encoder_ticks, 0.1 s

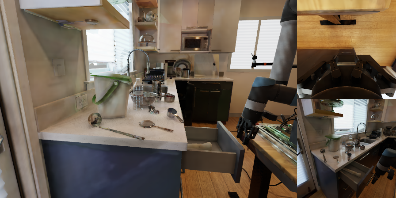R joints -193 -63 150 -187 -88 167, 375 63 -67, 18 0 -98, -1 100 0, 58. Camera 737 807 294, 13 -96 -23, -99 -14 0
-145,1329,3760,-85,1051,3948,58

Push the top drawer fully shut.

-139,1392,3733,-116,1049,3954,58
